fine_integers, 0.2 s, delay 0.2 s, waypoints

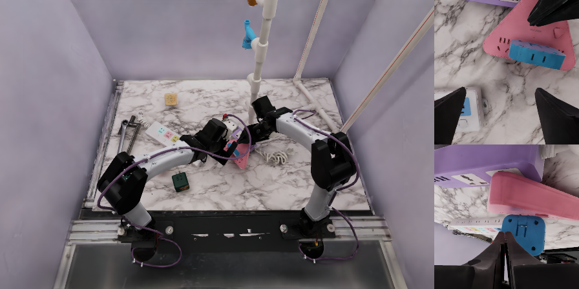R 341 -72 90, 18 34 -92, -90 -31 -30, 0. L 301 25 96, 53 -41 -74, -65 -76 -5, 87. Camera -168 40 952, 50 -1 -87, -1 -100 0
34082,-7156,9047,-22652,15470,585,0,30065,2543,9620,25750,-9771,10134,8694

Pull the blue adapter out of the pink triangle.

34081,-7156,9047,-22723,15496,564,0,31370,-384,9623,24484,-10976,9774,8706
